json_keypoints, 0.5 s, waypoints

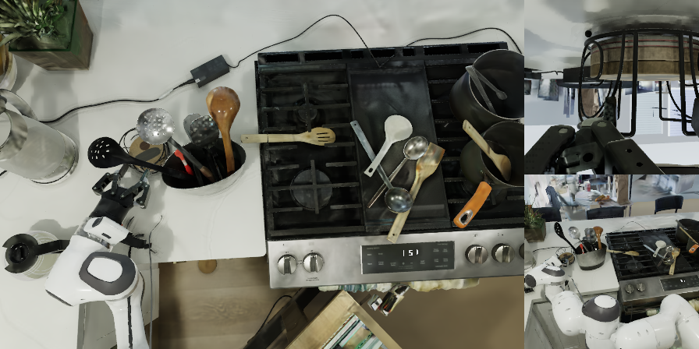R 802 -10 68, 46 -81 -36, 87 49 -1, 52. Camera 422 -114 942, 16 -15 -98, -69 -73 0
{"arm": {"points": [747.3, 87.5, 112.0, 770.8, -27.7, 68.6, 833.8, 8.2, 68.0]}}

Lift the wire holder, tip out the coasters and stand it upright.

{"arm": {"points": [751.3, 86.8, 109.6, 775.1, -28.5, 66.9, 837.9, 7.2, 66.5]}}
